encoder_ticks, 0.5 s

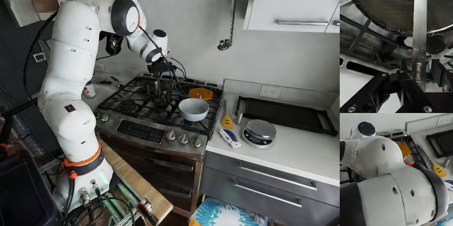R joints -1 28 26 -110 20 159 -54, 660 310 191, 27 43 -86, -83 56 2, 40. Camera -77 -520 656, 58 56 -59, 68 -73 -2
2032,2362,2345,802,2275,3862,1428,40

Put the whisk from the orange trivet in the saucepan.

2087,2291,2187,800,2172,3822,1754,40
